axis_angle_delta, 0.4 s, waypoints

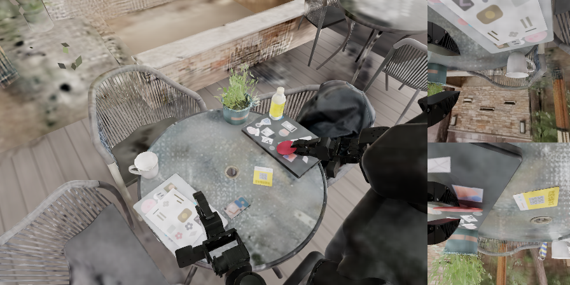R 390 -239 68, 85 31 -43, 40 15 90, 18. L 439 250 162, 91 -30 -28, 26 -9 96, 55. Camera 110 482 943, 47 -43 -77, -68 -74 0

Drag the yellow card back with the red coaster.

right position: -0.2 0.1 -0.2; rotation: -0.05 0.97 0.24 0.5; gripper: 2.1
left position: 0.0 0.0 0.0; gripper: 5.6
